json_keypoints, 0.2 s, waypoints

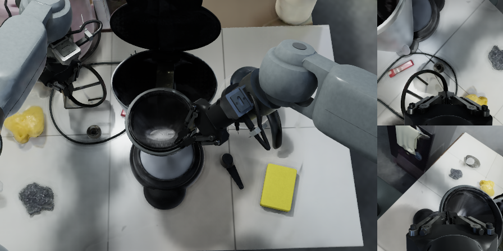R 437 15 288, -11 59 -80, 80 53 28, 8. L 598 268 166, -16 3 -99, -65 75 13, 3. Camera 121 4 1244, 35 -1 -94, -3 -100 0
{"right": {"points": [450.1, -55.5, 383.9, 425.8, 7.4, 283.6, 448.2, 22.3, 291.4]}, "left": {"points": [616.7, 264.2, 284.8, 590.1, 276.3, 167.8, 605.2, 258.9, 164.9]}}

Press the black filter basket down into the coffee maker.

{"right": {"points": [451.8, -57.2, 393.9, 423.5, 3.0, 292.4, 453.3, 22.7, 302.5]}, "left": {"points": [616.7, 264.2, 284.8, 591.1, 275.1, 167.6, 604.1, 260.1, 165.1]}}
